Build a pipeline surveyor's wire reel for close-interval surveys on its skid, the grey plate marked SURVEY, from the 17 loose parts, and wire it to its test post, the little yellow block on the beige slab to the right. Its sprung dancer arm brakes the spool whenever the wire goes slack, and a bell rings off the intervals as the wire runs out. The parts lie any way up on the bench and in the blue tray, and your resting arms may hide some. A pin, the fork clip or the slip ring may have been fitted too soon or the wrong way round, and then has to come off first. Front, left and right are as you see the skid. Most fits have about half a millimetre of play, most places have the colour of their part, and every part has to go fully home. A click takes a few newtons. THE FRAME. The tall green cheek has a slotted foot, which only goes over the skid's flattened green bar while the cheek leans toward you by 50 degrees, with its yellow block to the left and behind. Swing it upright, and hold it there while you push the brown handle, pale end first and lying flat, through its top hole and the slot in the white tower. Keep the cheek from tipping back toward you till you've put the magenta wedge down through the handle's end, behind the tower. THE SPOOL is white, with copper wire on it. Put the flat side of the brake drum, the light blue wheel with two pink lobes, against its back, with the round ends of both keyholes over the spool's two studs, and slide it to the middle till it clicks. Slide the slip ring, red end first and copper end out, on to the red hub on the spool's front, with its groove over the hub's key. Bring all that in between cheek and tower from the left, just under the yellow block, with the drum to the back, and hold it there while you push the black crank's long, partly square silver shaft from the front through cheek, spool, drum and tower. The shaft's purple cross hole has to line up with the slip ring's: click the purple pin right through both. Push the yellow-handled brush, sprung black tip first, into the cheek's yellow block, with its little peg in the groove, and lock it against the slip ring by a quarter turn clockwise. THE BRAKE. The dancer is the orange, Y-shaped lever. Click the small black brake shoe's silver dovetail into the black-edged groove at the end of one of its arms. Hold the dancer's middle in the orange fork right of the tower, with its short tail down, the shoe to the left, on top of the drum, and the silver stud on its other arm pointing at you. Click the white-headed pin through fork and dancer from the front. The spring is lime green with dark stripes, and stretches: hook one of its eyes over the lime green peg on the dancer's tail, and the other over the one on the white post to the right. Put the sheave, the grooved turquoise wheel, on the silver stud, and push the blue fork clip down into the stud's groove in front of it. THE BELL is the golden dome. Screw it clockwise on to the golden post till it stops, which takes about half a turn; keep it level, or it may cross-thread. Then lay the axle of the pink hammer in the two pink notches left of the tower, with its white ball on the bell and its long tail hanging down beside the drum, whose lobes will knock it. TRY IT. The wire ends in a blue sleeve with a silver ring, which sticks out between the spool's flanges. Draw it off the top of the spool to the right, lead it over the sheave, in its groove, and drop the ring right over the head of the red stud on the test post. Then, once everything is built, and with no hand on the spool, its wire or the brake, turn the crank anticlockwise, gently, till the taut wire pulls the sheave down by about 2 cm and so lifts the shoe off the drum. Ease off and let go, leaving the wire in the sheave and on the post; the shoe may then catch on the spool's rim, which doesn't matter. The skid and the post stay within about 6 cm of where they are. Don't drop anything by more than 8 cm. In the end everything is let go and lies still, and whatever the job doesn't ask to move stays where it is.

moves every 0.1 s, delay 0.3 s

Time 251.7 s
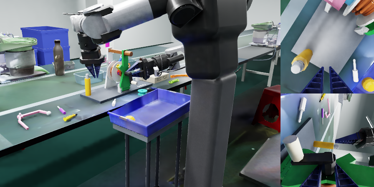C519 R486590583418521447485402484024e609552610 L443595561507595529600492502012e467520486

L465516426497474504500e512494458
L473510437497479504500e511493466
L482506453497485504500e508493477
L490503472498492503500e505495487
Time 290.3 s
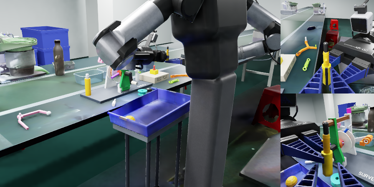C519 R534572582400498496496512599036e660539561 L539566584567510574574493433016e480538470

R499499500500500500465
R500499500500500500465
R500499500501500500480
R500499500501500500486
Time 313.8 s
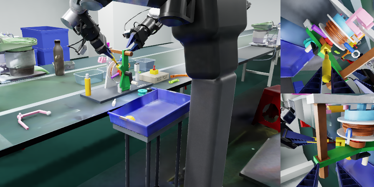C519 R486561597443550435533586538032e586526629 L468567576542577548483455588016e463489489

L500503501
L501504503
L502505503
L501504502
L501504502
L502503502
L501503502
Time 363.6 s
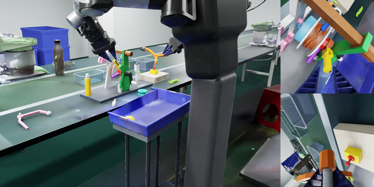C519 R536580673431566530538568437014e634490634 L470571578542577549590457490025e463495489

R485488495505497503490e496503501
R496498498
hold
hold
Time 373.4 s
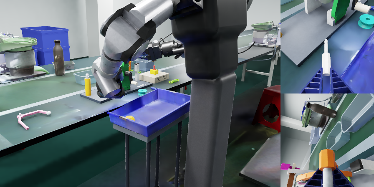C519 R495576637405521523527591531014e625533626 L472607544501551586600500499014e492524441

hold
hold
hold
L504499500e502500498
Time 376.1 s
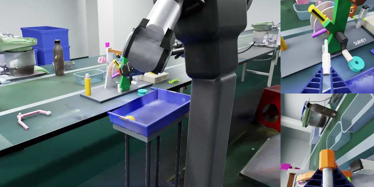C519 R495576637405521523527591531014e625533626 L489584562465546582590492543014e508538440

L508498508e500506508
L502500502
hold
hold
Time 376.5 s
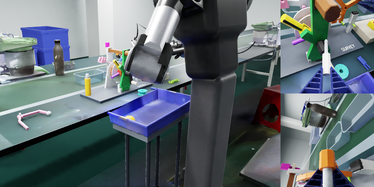C519 R495576637405521523527591531014e625533626 L496582570468548582590488542014e508547449

hold
L504499505500502500490e496501504
L511495515500506501490e484503514
L519491525499511502490e471503526
L523489529498514503490e463500534
L522489527498515505490e462496536
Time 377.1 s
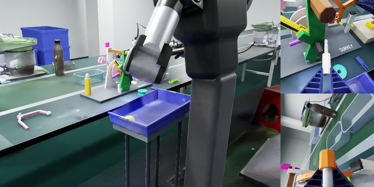C519 R495576637405521523527591531014e625533626 L498582573471548583591488539014e504547453

L518492521497513506490e468494532
L511496512498508504490e480495522
L504498505499503502490e492497509
hold
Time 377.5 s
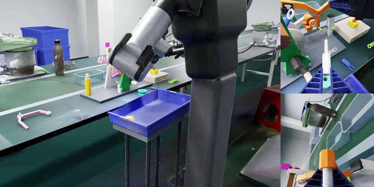C519 R495576637405521523527591531014e625533626 L507578583484550585597493522014e494547463

hold
hold
hold
L497503503500498499490e502503503
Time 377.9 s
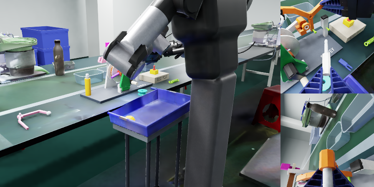C519 R495576637405521523527591531014e625533626 L509577585486551585598496518015e490547468

L489510511500491497490e506510513
L479518521501482495490e512518527
L478523528502477494490e517523538
L481523531502474493490e522523546
L487518532504474494490e526520551
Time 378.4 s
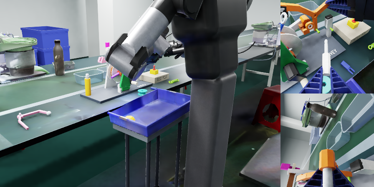C519 R495576637405521523527591531014e625533626 L504581590477551583595491531015e493551475

L494511530506476495490e527514550
L500505525506479496490e526509544
L503499519506484498490e522505536
L503498512504491499490e514502521
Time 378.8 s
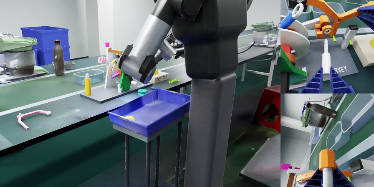C519 R495576637405521523527591531014e625533626 L498588602452549573575479563015e502558492

L501500504501496500490e506500509
hold
hold
hold
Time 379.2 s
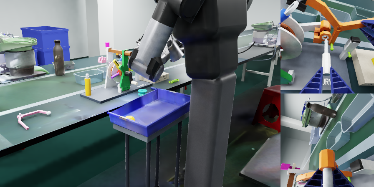C519 R495576637405521523527591531014e625533626 L500587608443546568564474572015e508560503

hold
R499501499
R499502498
R498503497
R498503497
R498503497
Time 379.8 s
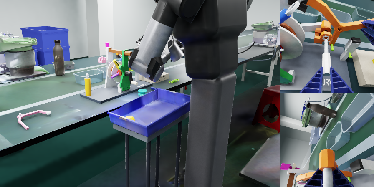C519 R495576636405521523527591530014e625533626 L499587608442546567564474573015e509560504

R499502498
R499503498
R498503498
R498504498
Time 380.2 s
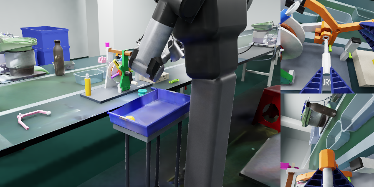C519 R494577635405521523527591530014e624534626 L499587608442546567563474573015e509560504

R499503498
R498502498
R498502497
R497502496
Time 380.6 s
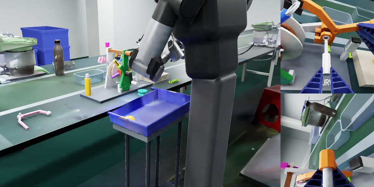C519 R494578635405521523527591530014e623535625 L499587608442546567563474573015e509560504

R498502498
R499502499
hold
hold
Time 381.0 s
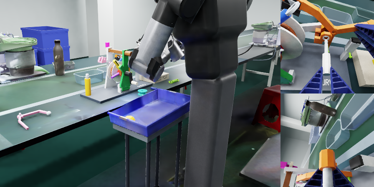C519 R493578634405521523527591531014e623535625 L499587608442546567563474573015e509560504

hold
R499502498
R498503498
R498503498
R499503498
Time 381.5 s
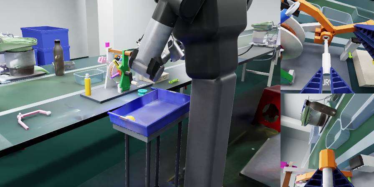C519 R493579634405521523527591531014e623535625 L499587608442546567563474573015e509560504

R498502498
R498503497
R498503497
R498502498
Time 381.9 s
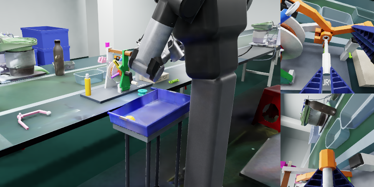C519 R492580633405521523527591530014e622537624 L499587608442546567563474573015e509560504

R498502498
R498502498
R498502498
R498502498
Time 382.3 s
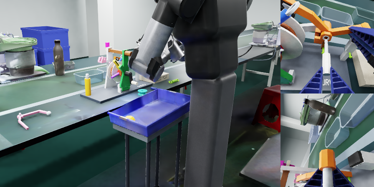C519 R492581632405521523527591530014e621537624 L499587608442546567563474573015e509560504

R498502498
hold
hold
hold
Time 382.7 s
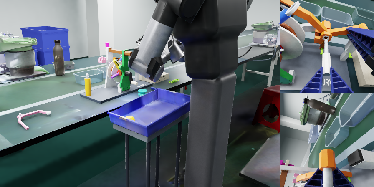C519 R491582632405521523527591530014e621538623 L499587608442546567563474573015e509560504

hold
L499500501
L498500502
L497500503
L497500503e491495505
L497500502e489494506
L497500501
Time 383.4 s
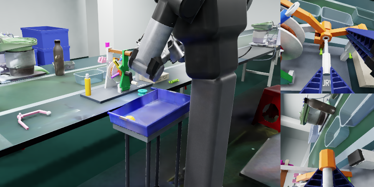C519 R491582631405521523527591530014e620538623 L499587608442546567564474573015e508560505

L498501501
L497501502
L497501502
L497500502e491495504
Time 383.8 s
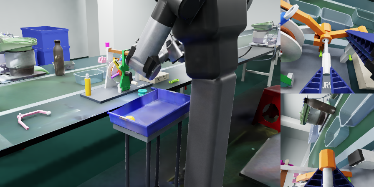C519 R491582631405521523527591530014e620538623 L498587609442546567563474573015e505558506

L498500501e491495504
hold
hold
hold
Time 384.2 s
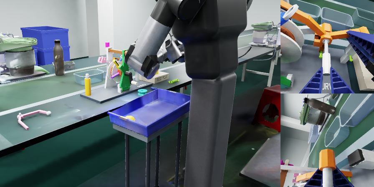C519 R491582631405521523527591530014e620538623 L497587610442546567563474573015e504558507

L499500501
L498500502
L497500503
L497500502
L497500502
L497500502e491494505
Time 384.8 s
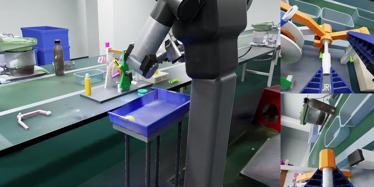C519 R491582631405521523527591530014e620538623 L497588610442546567563474573015e503557508

L497499503e490493506
L498499502
hold
hold
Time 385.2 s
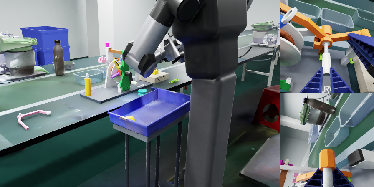C519 R491582631405521523527591530014e620538623 L496587611442546567563474573015e502556509

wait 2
L499500501
L498500502
L497500502
L497500503
L497500503
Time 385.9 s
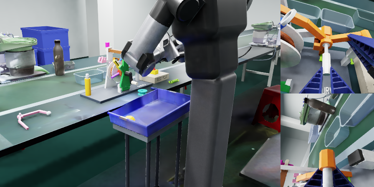C519 R491582631405521523527591531014e620538623 L495587612442546567564474573015e501555509

L498500502
L498500502e493495504
L498500502e492494505
L498500502
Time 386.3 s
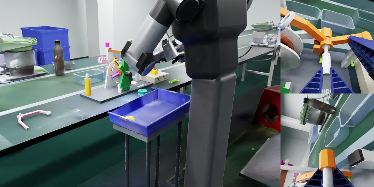C519 R491582631405521523527591531014e620538623 L494587612442546567564474573015e500554510

L498500502
hold
hold
hold
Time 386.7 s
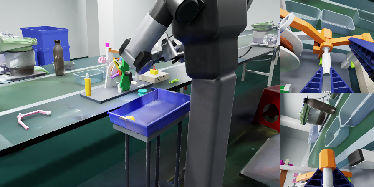C519 R491582631405521523527591531014e620538623 L493587613442546567564474573015e498553511

hold
L499500501
L498500502
L497500503
L497500503
L498500502
L498500502
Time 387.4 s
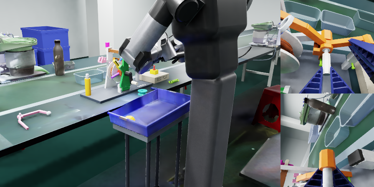C519 R491582631405521523527591531014e620538623 L492587614442546567563474573015e498553512

L498500502e494495504
L497500503e494494504
L496500503
L496500503
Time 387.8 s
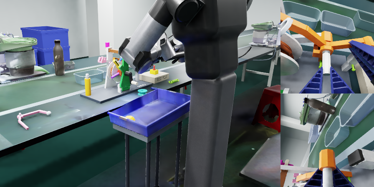C519 R491582631405521523527591531014e620538623 L492587615442546567563473573015e497552512

L496500503
L497499502
L499499501
hold
